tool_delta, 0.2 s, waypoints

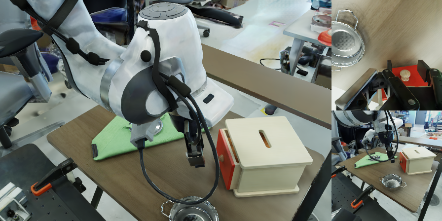R 72 469 422, 22 97 10, -1 -10 100, 50. Camera 557, 0 63 77, 100 0 0

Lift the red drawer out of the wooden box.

R480510531497502495501
